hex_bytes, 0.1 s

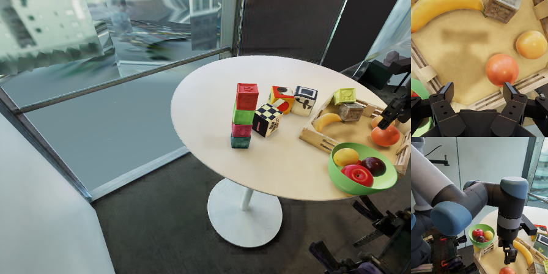R 544 383 432, 2 100 2, 94 -2 33, 71. Camera 507, 0 72 70, 100 0 0

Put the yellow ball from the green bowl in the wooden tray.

7B76B87D47DD81B806296
